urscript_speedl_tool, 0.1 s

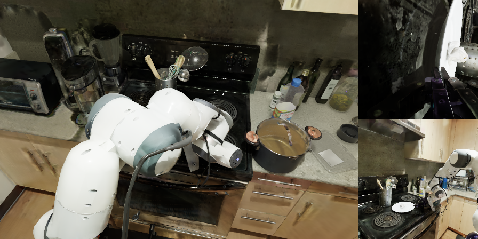R 39 805 732, -48 49 73, -27 -87 40, 5. Camera 877, 0 69 73, 100 -1 0

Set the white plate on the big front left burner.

speedl(in_tool([0.012, 0.108, -0.055, 0.00, 0.00, 0.00]), a=5)
rq_move(255)
